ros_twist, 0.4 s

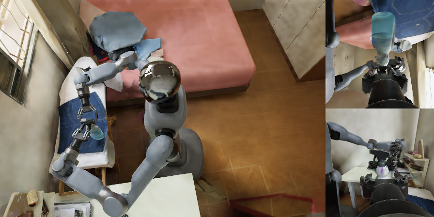R 465 -12 289, -26 94 -21, 96 26 0, 84. L 460 2 332, -26 -95 -18, 97 -26 -2, 32. Camera 19 468 1469, -1 -44 -90, -100 2 0

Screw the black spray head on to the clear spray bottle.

right_twist: {linear: {x: 0.006, y: -0.019, z: 0.004}, angular: {x: 0.00, y: 0.00, z: 0.00}}
right_gripper: {position: 0.084}
left_twist: {linear: {x: 0.000, y: 0.000, z: 0.001}, angular: {x: 0.00, y: 0.00, z: 0.00}}
left_gripper: {position: 0.000}
